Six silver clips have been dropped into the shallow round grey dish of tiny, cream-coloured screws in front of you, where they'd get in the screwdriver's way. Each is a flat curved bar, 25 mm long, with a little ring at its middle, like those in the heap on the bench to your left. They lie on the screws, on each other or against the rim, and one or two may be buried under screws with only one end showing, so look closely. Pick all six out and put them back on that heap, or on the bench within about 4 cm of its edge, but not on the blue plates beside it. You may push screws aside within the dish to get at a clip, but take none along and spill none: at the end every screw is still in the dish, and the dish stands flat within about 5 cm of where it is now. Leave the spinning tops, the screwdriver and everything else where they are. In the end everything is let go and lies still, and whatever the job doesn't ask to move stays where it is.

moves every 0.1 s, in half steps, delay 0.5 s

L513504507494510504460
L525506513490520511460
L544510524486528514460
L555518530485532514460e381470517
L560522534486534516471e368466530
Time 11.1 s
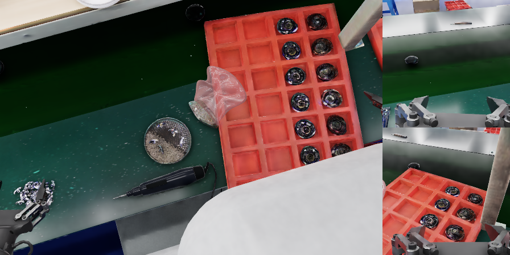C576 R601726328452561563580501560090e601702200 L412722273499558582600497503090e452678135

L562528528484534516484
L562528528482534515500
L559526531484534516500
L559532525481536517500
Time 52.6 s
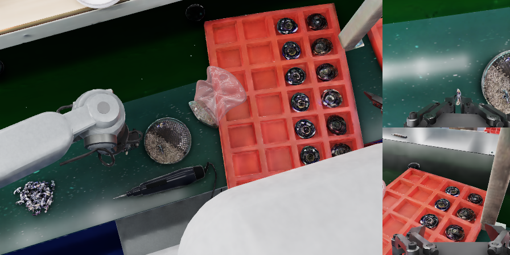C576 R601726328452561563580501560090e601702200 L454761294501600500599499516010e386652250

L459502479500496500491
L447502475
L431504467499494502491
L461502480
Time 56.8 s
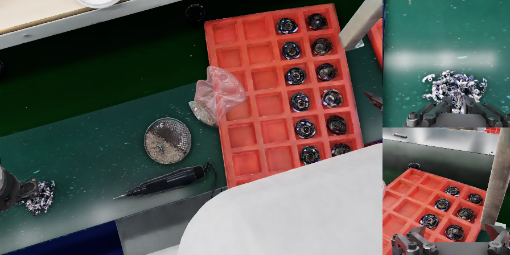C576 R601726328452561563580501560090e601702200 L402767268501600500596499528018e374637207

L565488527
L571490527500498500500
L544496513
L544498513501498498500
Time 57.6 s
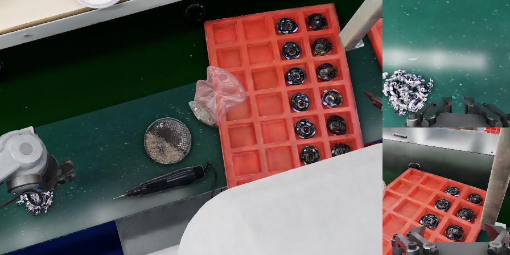C576 R601726328452561563580501560090e601702200 L424761277500600500595500533018e375638223

L557502518500494500500
L571500527
L541500515
L541502517500498500500e513534524
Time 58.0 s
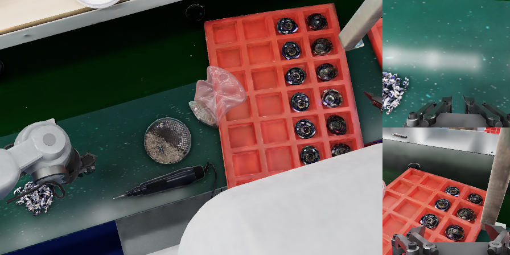C576 R601726328452561563580501560090e601702200 L436760281500600501594499535018e377639234

L555504519498494499500e520546533
L574504524
L543502517
L543504517500496500500
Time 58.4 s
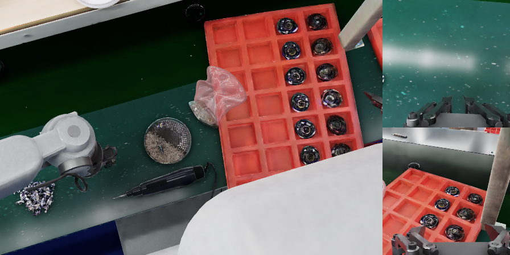C576 R601726328452561563580501560090e601702200 L446760285500600501593499537018e381642243

L554508521499494502500e531548532
L568508524500496500500e535556534
L545508516
L533506514
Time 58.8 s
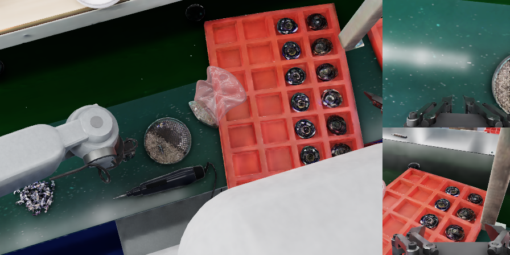C576 R601726328452561563580501560090e601702200 L456761288501600501592499539018e385648250

L531508513
L534508512500498500500e522530514
L526508509e517532506
L521506507
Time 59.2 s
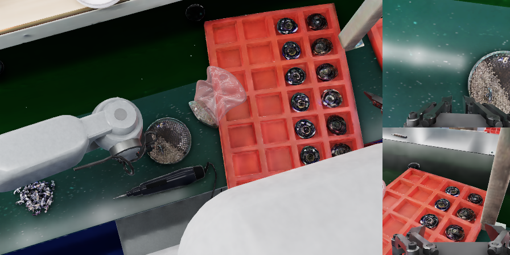C576 R601726328452561563580501560090e601702200 L467762292500600501591500542018e391655257

L517504506500498500500
L511504506
L511506504
L509506503
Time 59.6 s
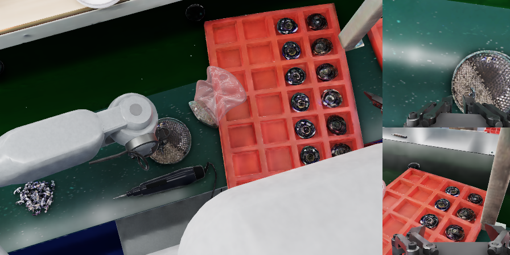C576 R601726328452561563580501560090e601702200 L473763295500600501591500542018e395659261

L510506501498498499500
L509506503
L509504505e505516498
L504502501e502514494
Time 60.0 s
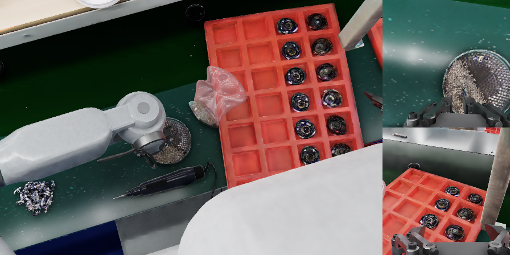C576 R601726328452561563580501560090e601702200 L476764296500600501590500543018e397661262

hold
hold
hold
L500508500
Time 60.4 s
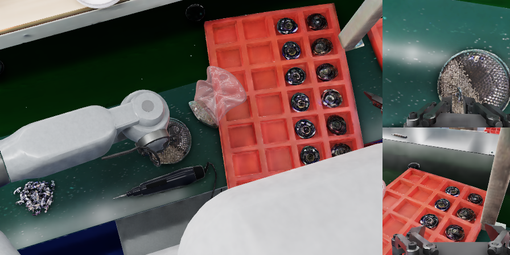C576 R601726328452561563580501560090e601702200 L478765297500600501590500544018e399663264

L498514499
L500516500
L501516498
L501512498
L501508498
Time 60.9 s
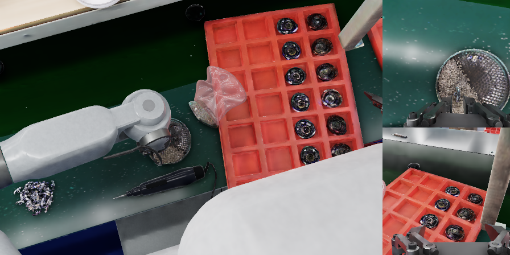C576 R601726328452561563580501560090e601702200 L478766297500600500590500544018e399664263

L501504498500500500482
L501504498500500500482
L501502498500500500491
L501502498500500500492
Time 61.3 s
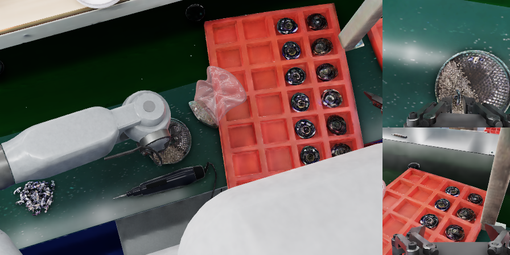C576 R601726328452561563580501560090e601702200 L478768297500600500590500544018e400665263

L501502498500500500492
L501496498
L501490498
L500478500
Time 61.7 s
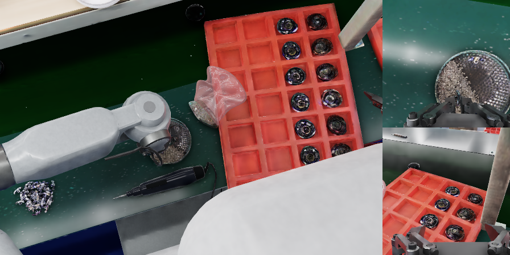C576 R601726328452561563580501560090e601702200 L478769297500600501590499544010e400665263

L499468504
L500476506e494498494
L501488504e496504492
hold
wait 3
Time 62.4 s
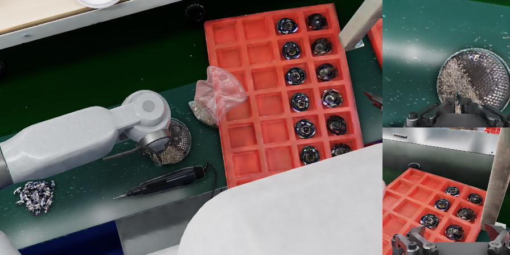C576 R601726328452561563580501560090e601702200 L478765297500600500590500544010e399664263

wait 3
L483494494
L465488490
L446488485
L436488482
L439490480
L441492481
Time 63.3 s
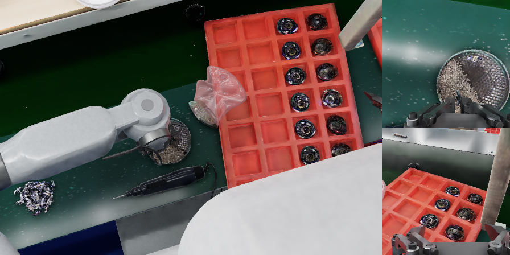C576 R601726328452561563580501560090e601702200 L477764296500600500590500544010e397664260

L437494480
L431496480
L456498487e479492457
L456498487e480494455
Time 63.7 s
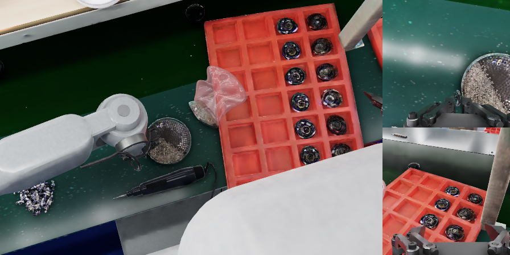C576 R601726328452561563580501560090e601702200 L467762293500600500590500544010e391661253

L445498481
L431500480500500500492
L458500487
L454500486
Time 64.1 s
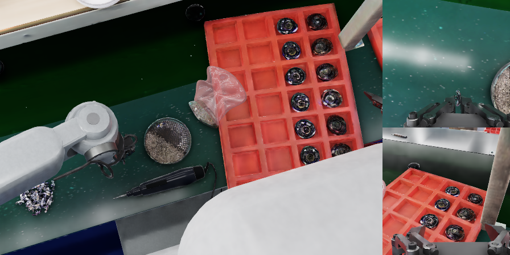C576 R601726328452561563580501560090e601702200 L453761289500600501590500544010e383656241

L443502482
L427504478
L456502487
L453502488
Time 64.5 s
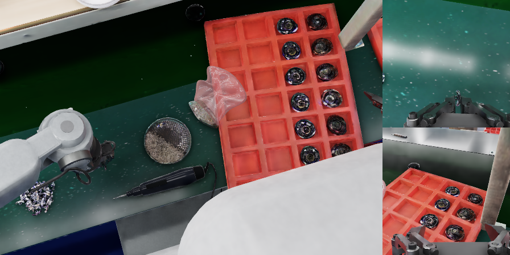C576 R601726328452561563580501560090e601702200 L443761286500600500590500544010e379653232

L442504484
L424506480500500500492
L452504487
L452508487
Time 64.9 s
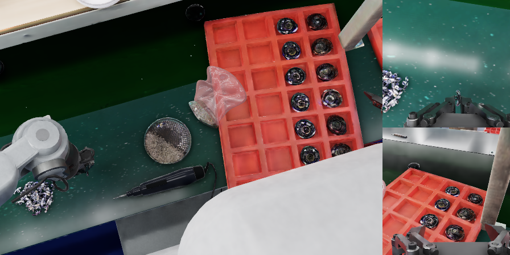C576 R601726328452561563580501560090e601702200 L432761282500600500590500543010e376650223

L442510484
L428512476
L452508485
L462510487
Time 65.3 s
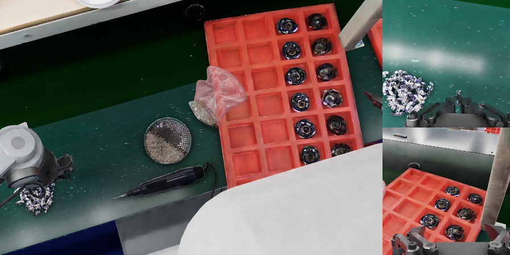C576 R601726328452561563580501560090e601702200 L419762278501600501590499543010e375647213

L466512488
L463514485
L472510490
L478508490
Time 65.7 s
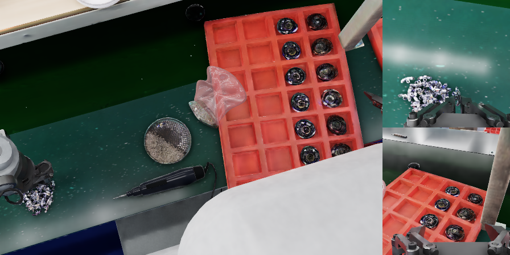C576 R601726328452561563580501560090e601702200 L410763276501600501591499542010e374645208

L484508492
L487508493
L487508493
L487508493
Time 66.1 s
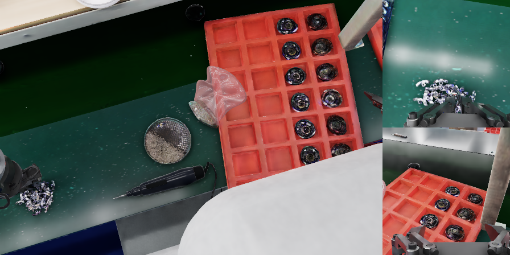C576 R601726328452561563580501560090e601702200 L402765274501600501591499542010e374644204

L489508494
L489508494
L491508495e499490508
L495506496499500502514e499490508
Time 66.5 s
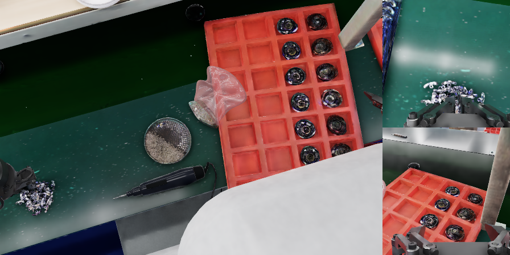C576 R601726328452561563580501560090e601702200 L400766273501600501591499542010e374643203

L497500501499502502509
L499500502500502500506
hold
hold
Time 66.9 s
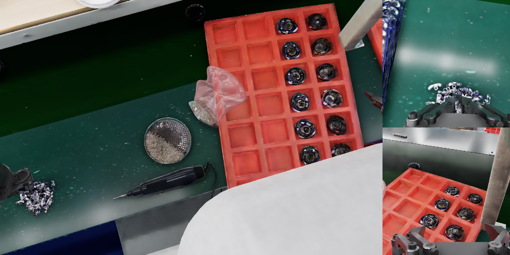C576 R601726328452561563580501560090e601702200 L398768272501600501590499543010e374643203

hold
hold
hold
hold
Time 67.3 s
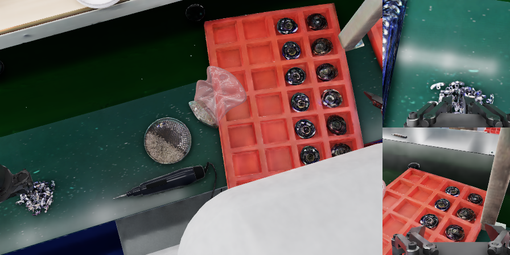C576 R601726328452561563580501560090e601702200 L398768272500600501591500542018e374642204

hold
L514490507500500500515
L529482514500500500515
L552478527501500498510
L563478533
L555482530
L555486530
L561488532
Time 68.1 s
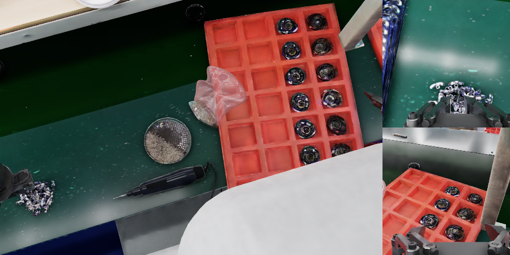C576 R601726328452561563580501560090e601702200 L399767272500600500591500542026e374642205

L568488535502504501500
L566490534
L569492533
L566492534
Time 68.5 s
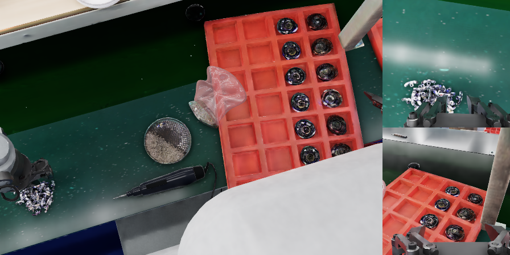C576 R601726328452561563580501560090e601702200 L410763278500600500590500543032e374644213

L567494532
L567496532
L565498532
L563500531
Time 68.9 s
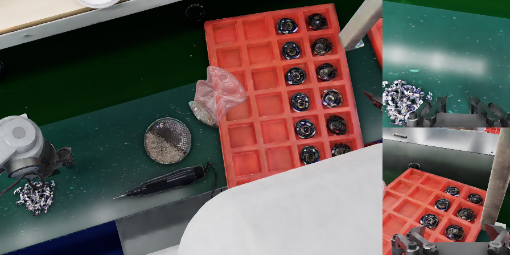C576 R601726328452561563580501560090e601702200 L424762285500600501591500542032e376646223

L565500533
L565502532
L563504531498502499500e532538547
L563504531e533542544
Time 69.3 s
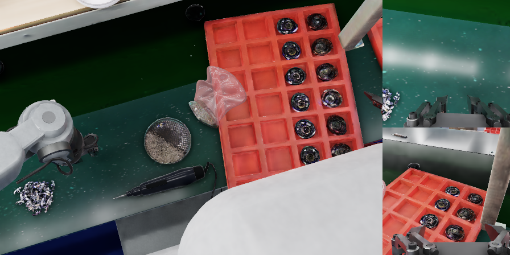C576 R601726328452561563580501560090e601702200 L436761291500600501591500541032e379649234

L567504532
L565506533
L563508531
L558508529
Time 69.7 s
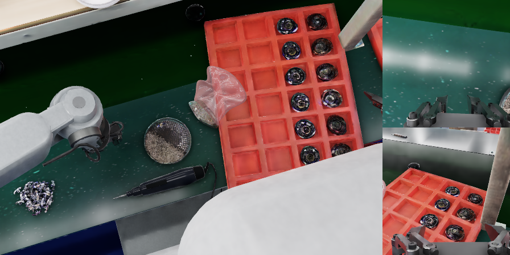C576 R601726328452561563580501560090e601702200 L451761299499600501591500540032e385654248

L538506518
L529506514e521520514
L527508514
L533508514
